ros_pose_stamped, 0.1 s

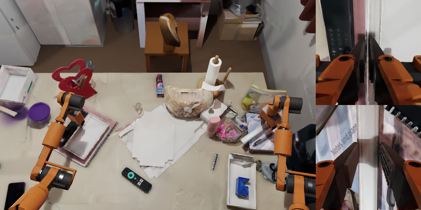R 627 -546 84, 14 -23 -96, -82 -57 1, 27. L 634 403 52, 9 4 -99, -48 -87 -8, 4. Camera 49 -21 1307, 49 1 -87, 2 -100 -1
right_pose: {position: {x: 0.6273, y: -0.5459, z: 0.0838}, orientation: {x: 0.877, y: -0.460, z: 0.118, w: 0.069}}
right_gripper: {position: 0.0271}
left_pose: {position: {x: 0.6343, y: 0.4025, z: 0.0522}, orientation: {x: -0.967, y: 0.250, z: -0.040, w: 0.033}}
left_gripper: {position: 0.0038}

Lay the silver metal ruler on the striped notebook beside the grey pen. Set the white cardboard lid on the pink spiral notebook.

right_pose: {position: {x: 0.6311, y: -0.5536, z: 0.0642}, orientation: {x: 0.879, y: -0.456, z: 0.125, w: 0.065}}
right_gripper: {position: 0.0162}
left_pose: {position: {x: 0.6390, y: 0.4032, z: 0.0348}, orientation: {x: -0.968, y: 0.247, z: -0.037, w: 0.034}}
left_gripper: {position: 0.0000}
